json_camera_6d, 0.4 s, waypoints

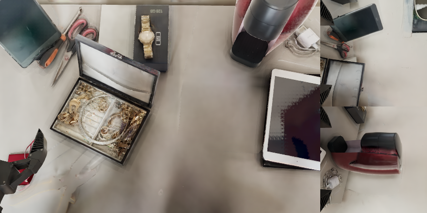R 372 -12 767, -32 -80 50, 94 -33 9, 94. L -278 27 758, 24 -84 49, 97 22 -9, 94. Camera 954, 0 -27 -96
{"right": {"position": [0.372, -0.012, 0.767], "rotation": [-0.096, -0.501, -0.860, 0.941, -0.327, 0.085], "gripper": 0.094}, "left": {"position": [-0.278, 0.027, 0.758], "rotation": [0.035, -0.493, -0.869, 0.970, 0.224, -0.088], "gripper": 0.094}}

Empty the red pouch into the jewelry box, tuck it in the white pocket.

{"right": {"position": [0.372, -0.012, 0.767], "rotation": [-0.096, -0.501, -0.860, 0.941, -0.327, 0.085], "gripper": 0.094}, "left": {"position": [-0.283, 0.037, 0.773], "rotation": [0.145, -0.483, -0.864, 0.898, 0.430, -0.090], "gripper": 0.094}}
